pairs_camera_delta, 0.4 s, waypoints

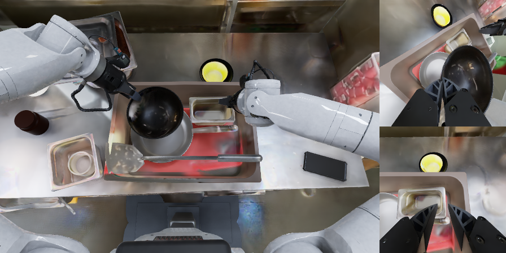R 164 -78 739, -1 -11 99, 100 1 1, 25. L -165 -91 673, 45 32 83, 72 42 -55, 3. Camera 857, 2 -32 -95

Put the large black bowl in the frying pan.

R: position x=+0 y=+0 z=+0 rotation rx=+0.1 ry=-0.1 rz=+0.1 grip=-1 | L: position x=+20 y=+35 z=+114 rotation rx=+1.0 ry=+5.4 rz=+9.9 grip=-3
